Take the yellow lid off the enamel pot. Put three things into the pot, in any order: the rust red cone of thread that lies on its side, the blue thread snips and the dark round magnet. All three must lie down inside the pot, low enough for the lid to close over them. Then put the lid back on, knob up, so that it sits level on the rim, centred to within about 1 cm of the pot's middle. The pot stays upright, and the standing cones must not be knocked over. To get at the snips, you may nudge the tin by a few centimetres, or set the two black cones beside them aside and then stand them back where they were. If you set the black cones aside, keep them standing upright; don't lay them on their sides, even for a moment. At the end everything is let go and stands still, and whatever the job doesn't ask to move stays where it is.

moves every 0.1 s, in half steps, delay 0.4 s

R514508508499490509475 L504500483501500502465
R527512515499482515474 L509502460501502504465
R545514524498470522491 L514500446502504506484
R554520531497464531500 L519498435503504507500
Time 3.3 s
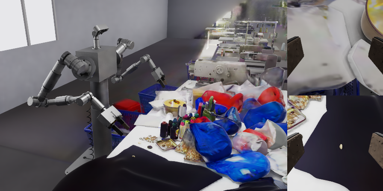C520 R471679584572563471465497406078e337656633 L550676796554582482468500405078e446671837

R559524533495460534500 L523498423503504509500
R564522534495458534500 L524498414502504512500
R565520536495458534500 L526496409502504510500
R566518535495458534500 L527494407503504509500
R565522536496458536500 L524496410504504511500
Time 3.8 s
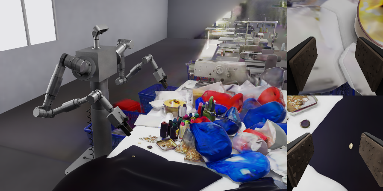C520 R482686590559580488496488401054e357664611 L554678784548586485469500405044e460673829

R563522536495458534500 L526494409503504509500
R563520536495460534500 L525494412503504509500
R563522538496460536500 L522496417503504509500
R558534534498466529500 L516502430503504507500
R550546531499474520500 L514508439
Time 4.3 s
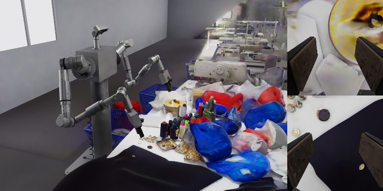C520 R496693598532595501535489407054e393666590 L559678764539591486467500406044e480673815

R529550521500488511500 L509514456
R514552514 L505516468
R508528510 L502508482
R501506508 L499500492
R500500506 L500498494
